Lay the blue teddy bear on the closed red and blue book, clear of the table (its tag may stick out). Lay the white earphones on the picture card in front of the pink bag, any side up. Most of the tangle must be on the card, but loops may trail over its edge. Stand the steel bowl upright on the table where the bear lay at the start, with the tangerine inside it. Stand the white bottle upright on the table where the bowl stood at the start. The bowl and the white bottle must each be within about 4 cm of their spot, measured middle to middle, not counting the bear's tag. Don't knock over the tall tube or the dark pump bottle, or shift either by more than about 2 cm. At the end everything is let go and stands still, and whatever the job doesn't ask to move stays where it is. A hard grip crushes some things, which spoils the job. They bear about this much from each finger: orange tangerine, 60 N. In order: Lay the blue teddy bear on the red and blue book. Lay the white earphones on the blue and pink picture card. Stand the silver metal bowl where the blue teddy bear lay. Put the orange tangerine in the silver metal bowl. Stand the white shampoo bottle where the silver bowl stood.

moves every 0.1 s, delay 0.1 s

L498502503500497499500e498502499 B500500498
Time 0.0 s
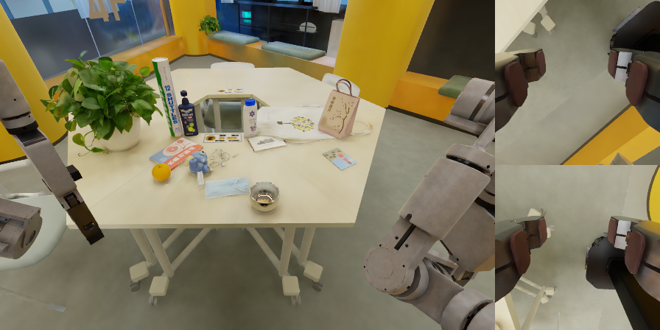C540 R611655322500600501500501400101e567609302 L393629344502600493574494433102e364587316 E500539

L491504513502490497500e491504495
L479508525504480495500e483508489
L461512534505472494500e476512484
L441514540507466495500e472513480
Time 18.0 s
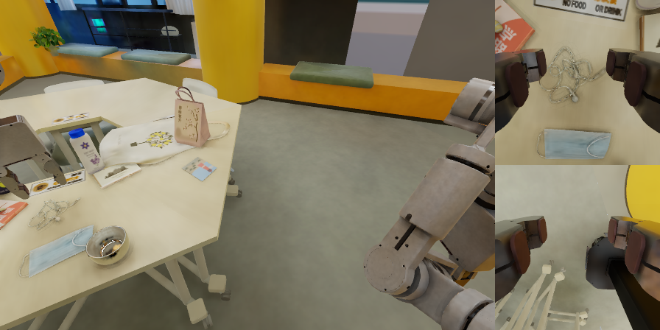C538 R610653329500600501502501400101e567607308 L316645404488598517582500558101e348574314 E500539

hold
hold
L500506499500500500468
L499512499500500500468
L499515498
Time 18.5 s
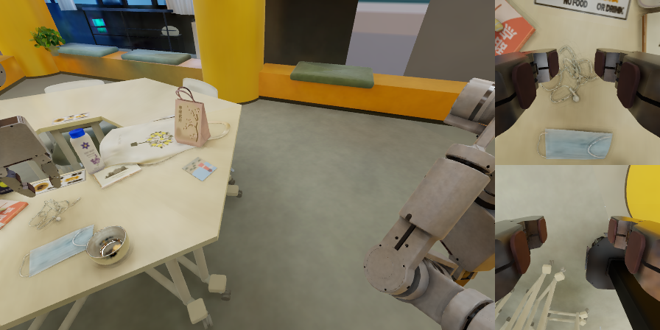C538 R610653329500600501502501400101e567607308 L316646404488598516582501558067e348574314 E500539

L499515499
L499515499
L499513498
L499513498
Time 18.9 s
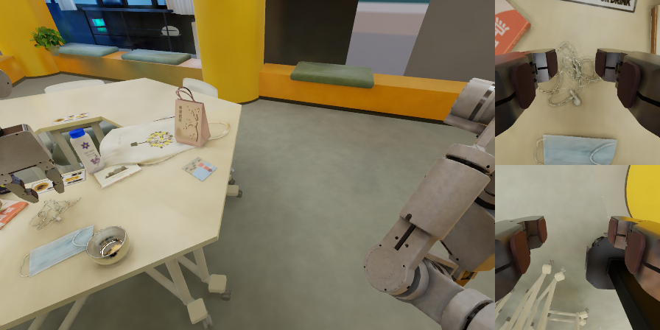C538 R610653329500600501502501400101e567607308 L316652403488598516582501557068e348579313 E500539

L499514498
L499515498
L499514499
L499512499
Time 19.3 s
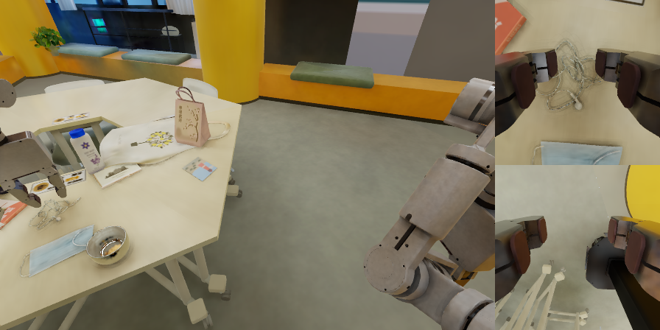C538 R610653329500600501502501400101e567607308 L316657403488598516582501557068e347582312 E500539

L500510498
L499509498
L500508499
L500508500
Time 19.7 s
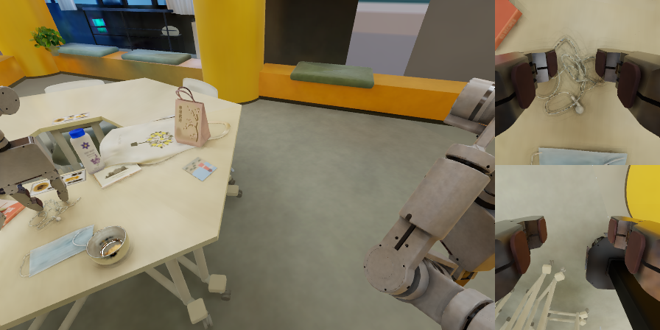C538 R610653329500600501502501400101e567607308 L315662402488598516582501557068e347585311 E500539

L500507500501500500479
L500506500500500500479
L500506499500499500486
L500505500500499500481
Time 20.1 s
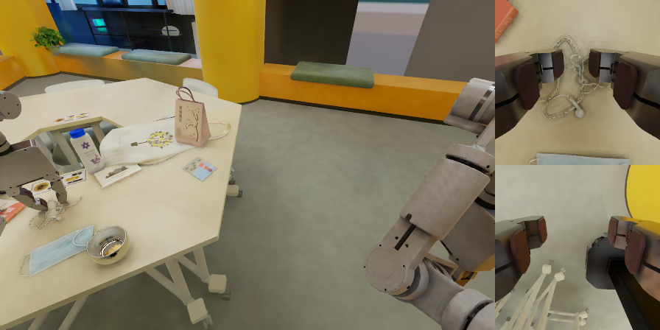C538 R610653329500600501502501400101e567607308 L315664402488598517582500557037e347587310 E500539

L500506499500500500489
L500505500500500500487
L500504500
hold
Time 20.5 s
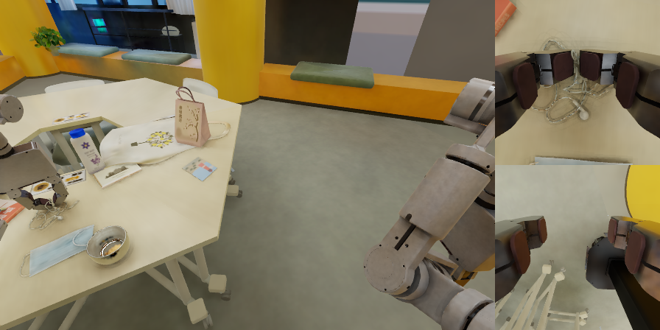C538 R610653329500600501502501400101e567607308 L315666402487598517582500558013e347588309 E500539

hold
hold
hold
hold
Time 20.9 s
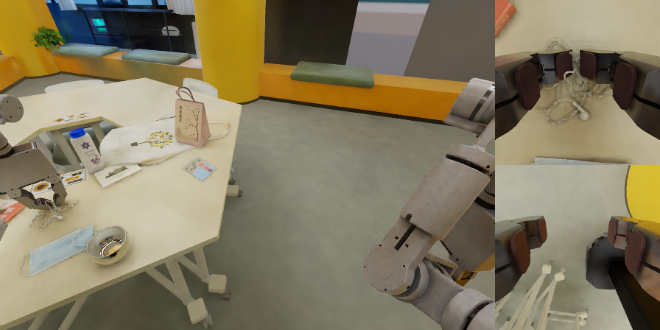C538 R610653329500600501502501400101e567607308 L315666402487598517582500558015e347588309 E500539

hold
L500497500
L500493500
L499491500
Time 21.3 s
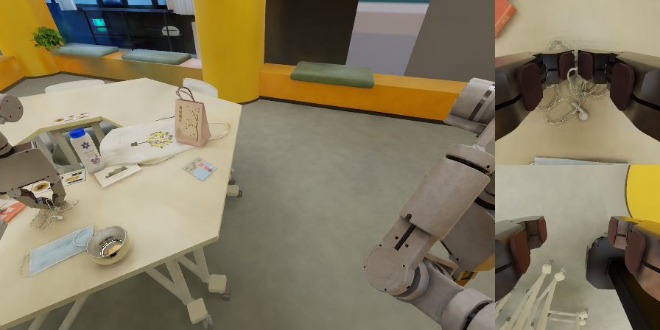C538 R610653329500600501502501400101e567607308 L315665403487598518582500558015e347588309 E500539

L500491500
L500494500
L500498501
hold
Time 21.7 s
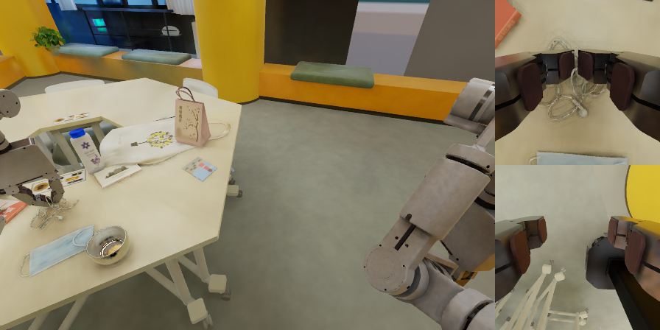C538 R610653329500600501502501400101e567607308 L315662403487598518582500558015e347587310 E500539

hold
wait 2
L504494503501503499500e499500500
L516479511504510498500e499500499
L530459519509517498500e499502499
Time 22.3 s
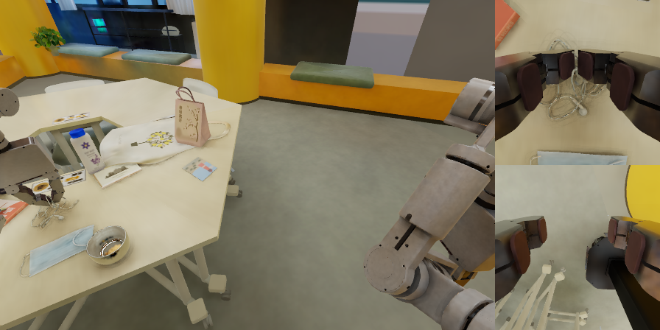C538 R610653329500600501502501400101e567607308 L317661404489598519584499554015e347586310 E500539

L540440523513523499500e500503498
L543428520515527500500e500502499
L541423513517529502500e500501499
L535424505517527505500e500502499
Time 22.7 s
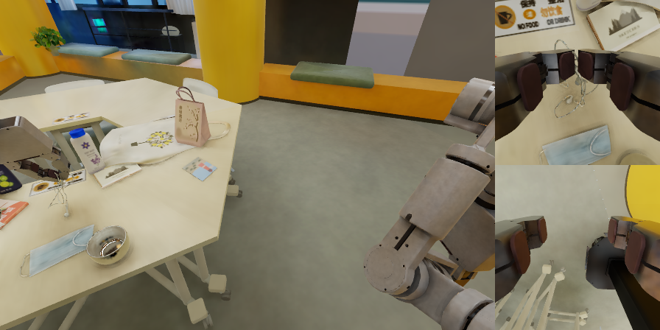C538 R610653329500600501502501400101e567607308 L333635412500592539598492520015e347587309 E500539

L528433498516523506500e501502499
L520448496513518506500e501502499
L511469496508510504500e500501499
L504488498503503502500e500501500
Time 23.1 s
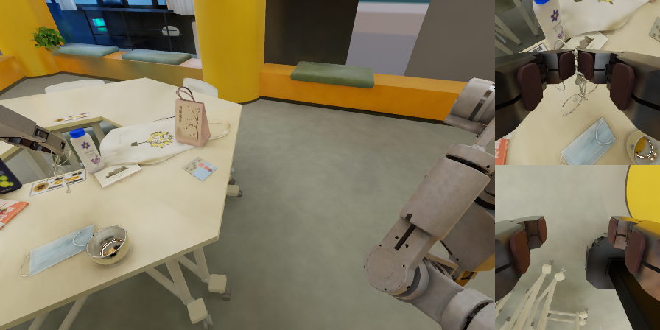C538 R610653329500600501502501400101e567607308 L343610411507583555599499488015e347587309 E500539

L500498500
hold
hold
hold
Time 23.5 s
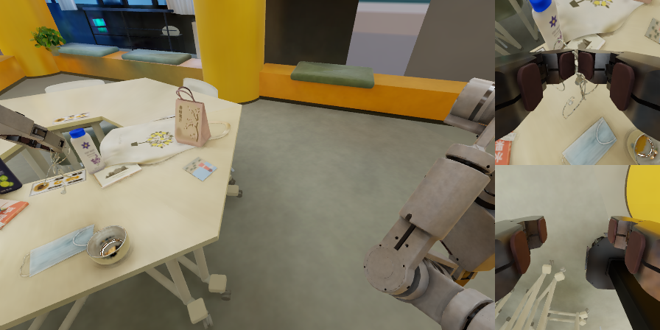C538 R610653329500600501502501400101e567607308 L344608411508582557599500486015e347587309 E500539

hold
hold
hold
hold
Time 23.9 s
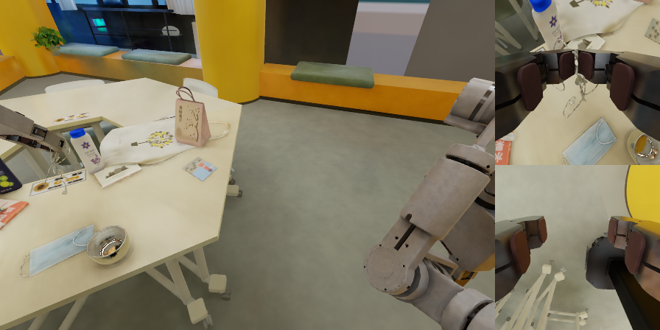C538 R610653329500600501502501400101e567607308 L344608411508582557599500486015e347587309 E500539

hold
hold
L510503508500500499500e505501503
L536510528499499497500e520502513
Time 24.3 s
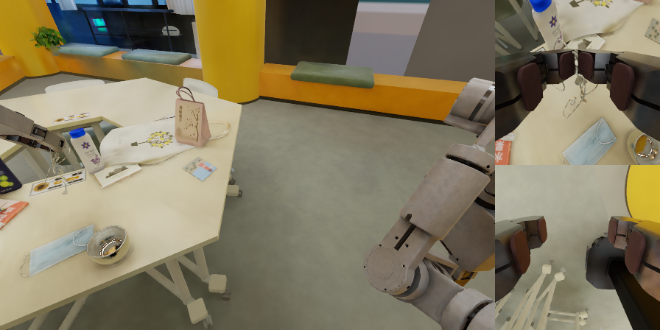C538 R610653329500600501502501400101e567607308 L345608411508582557599500486015e349587310 E500539

L571516551499498496500e540501524
L605518567500498497500e558500531
L630514571502499499500e571496532
L647503566506501500500e578491528
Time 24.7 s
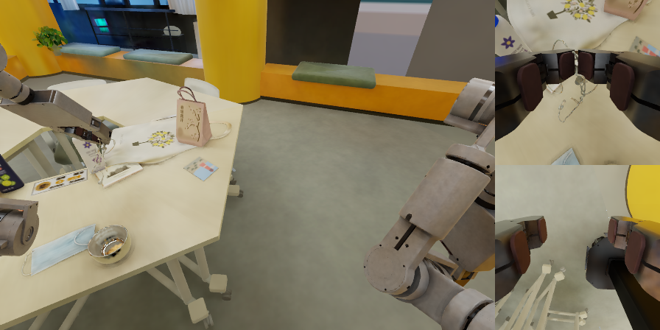C538 R610653329500600501502501400101e567607308 L371613431509582557599496490015e362587318 E500539

L652490555509503501500e579488521
L642481539510504502500e573484514
L616477524510504502500e558485507
L573483511507503502500e536490502
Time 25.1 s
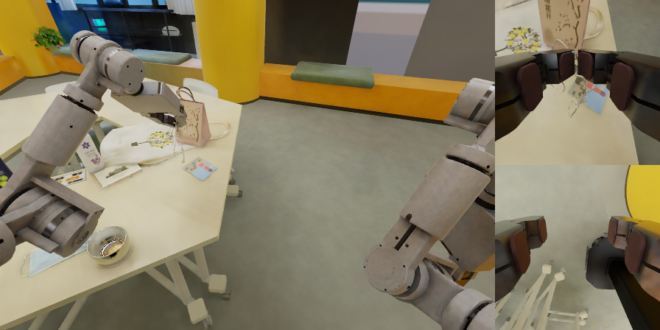C538 R610653329500600501502501400101e567607308 L437609457510573567599499487015e395582328 E500539

L528494503502502501500e514496501
L506499500
hold
hold
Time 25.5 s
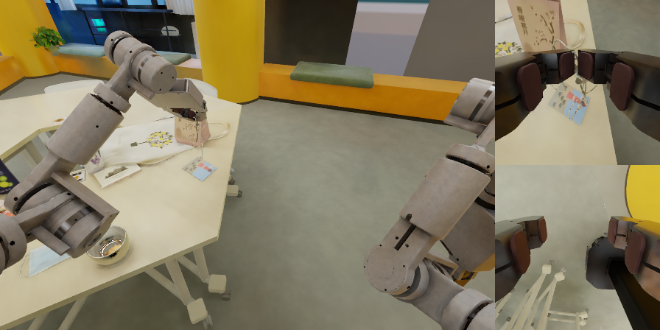C538 R610653329500600501502501400101e567607308 L449606459511571570599500485015e403580328 E500539

hold
hold
hold
hold
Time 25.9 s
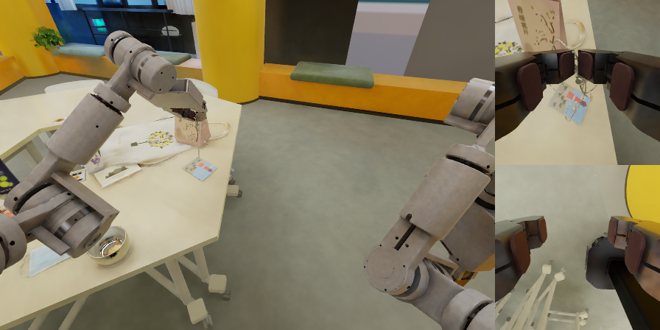C538 R610653329500600501502501400101e567607308 L449606459511571570599500485015e403580328 E500539

hold
hold
hold
hold
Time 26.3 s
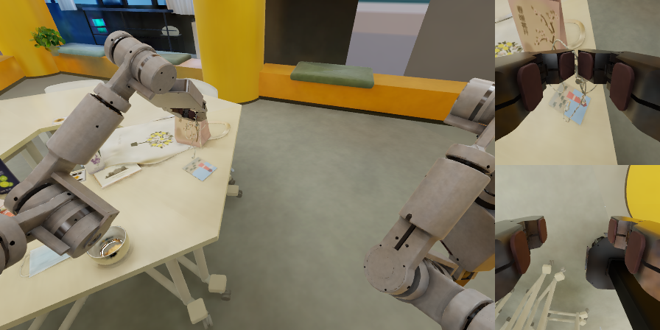C538 R610653329500600501502501400101e567607308 L449606459511571570599500485015e403580328 E500539

hold
hold
hold
hold
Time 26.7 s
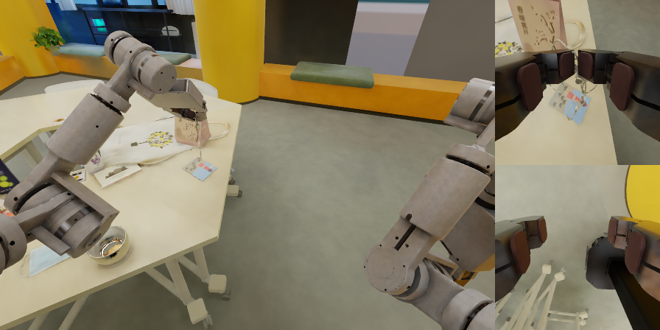C538 R610653329500600501502501400101e567607308 L449606459511571570599500485015e403580328 E500539

hold
hold
hold
hold
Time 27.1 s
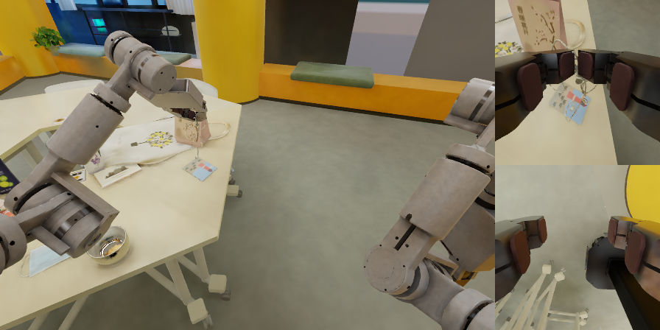C538 R610653329500600501502501400101e567607308 L449606459511571570599500485015e403580328 E500539

hold
hold
hold
hold
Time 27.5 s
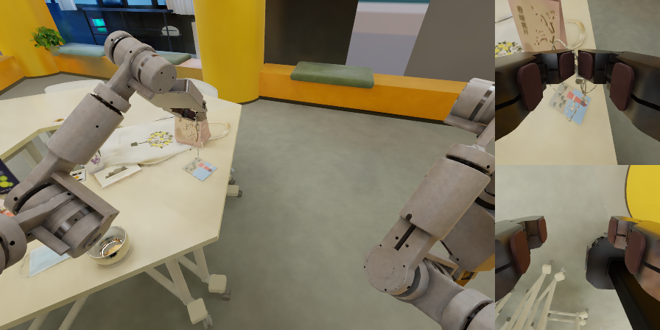C538 R610653329500600501502501400101e567607308 L449606459511571570599500485015e403580328 E500539

hold
hold
hold
hold
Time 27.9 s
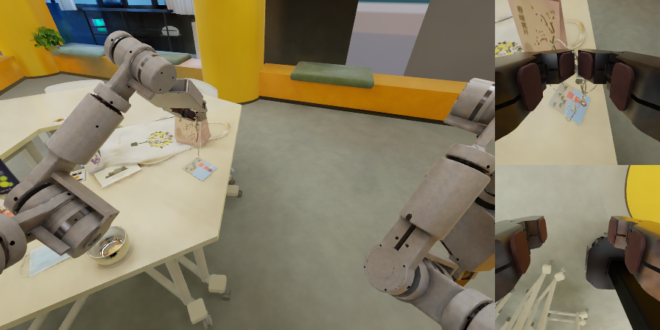C538 R610653329500600501502501400101e567607308 L449606459511571570599500485015e403580328 E500539

hold
hold
hold
hold
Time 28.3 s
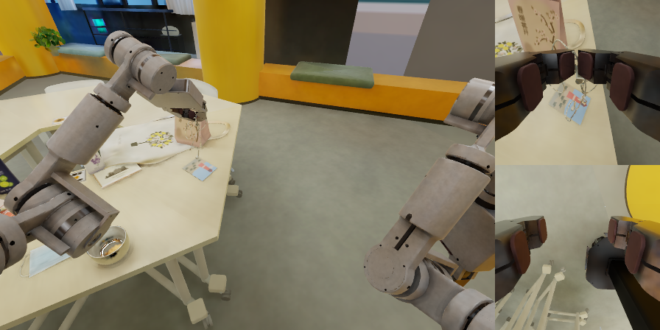C538 R610653329500600501502501400101e567607308 L449606459511571570599500485015e403580328 E500539

hold
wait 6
L499514503e499510498
L497549507500499500500e495532492
L497589506e490555483
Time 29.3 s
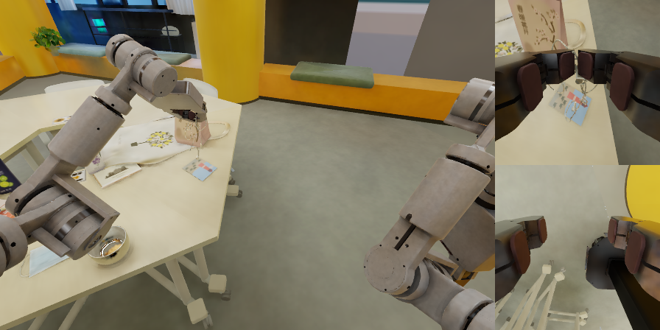C538 R610653329500600501502501400101e567607308 L449610460511570571599500485015e402584327 E500539

L498611499e488565475
L500605491e488560473
L501573489e492540479
L501531494e496517490
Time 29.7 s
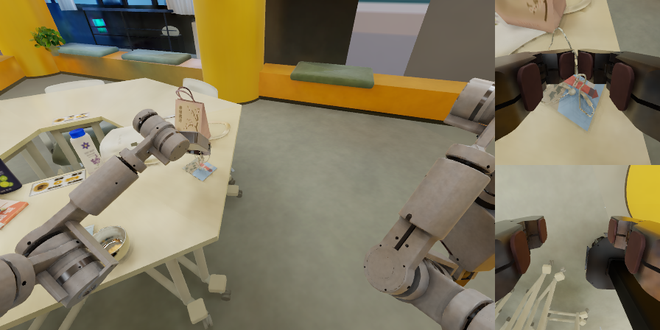C538 R610652329500600501502501400101e567607308 L448650459510571570599500486015e398605319 E500539

L501506498
hold
hold
hold
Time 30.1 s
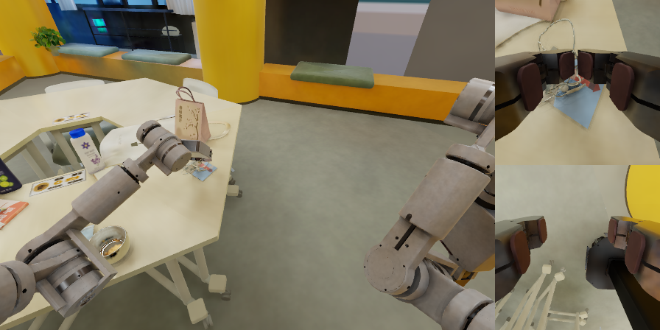C538 R610653329500600501502501400101e567607308 L449655458510571569599500486015e398608317 E500539

hold
hold
L500506500
L499513500501501500500
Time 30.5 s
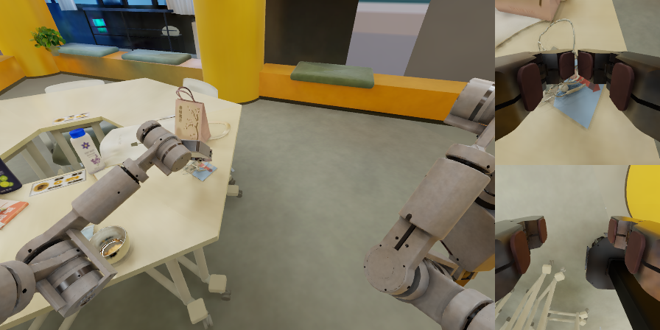C538 R610653329500600501502501400101e567607308 L449655458510571570599500486015e398609317 E500539

L499512500
L499507499500500500540
L500502499500500500540
L500500500500500500540
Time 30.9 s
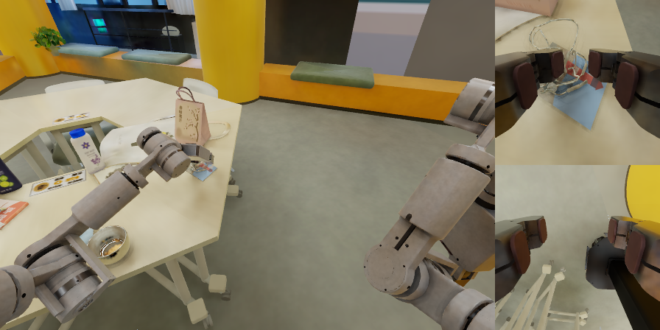C538 R610653329500600501502501400101e567607308 L448658458510571570599500485048e397611316 E500539

L500500500500500500540
L500494500500500500530e496494504
L500488500500500500512e496491506
L500484501
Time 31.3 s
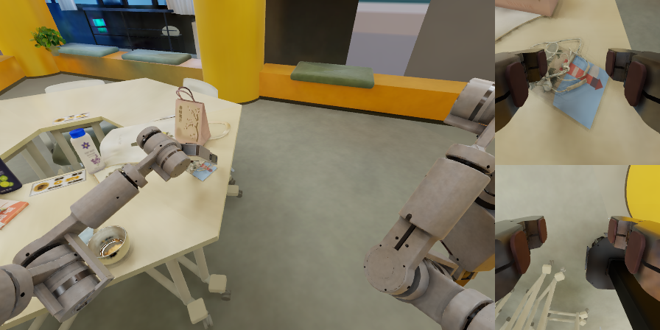C538 R610653329500600501502501400101e567607308 L449657458510571570599500485099e396610316 E500539

L500485501
L500490500
L500489500
L500487500
